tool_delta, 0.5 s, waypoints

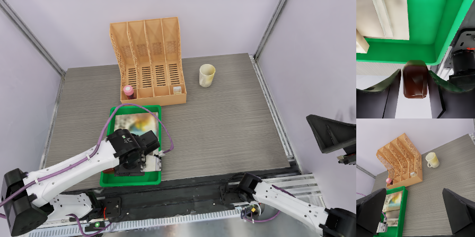R 306 347 168, -16 5 99, 85 52 11, 89. L -226 695 157, -20 98 2, 5 3 -100, 38. Camera 826, -2 89 46, 100 2 0

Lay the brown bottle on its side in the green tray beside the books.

R500500500500500500500 L493506499497496502463
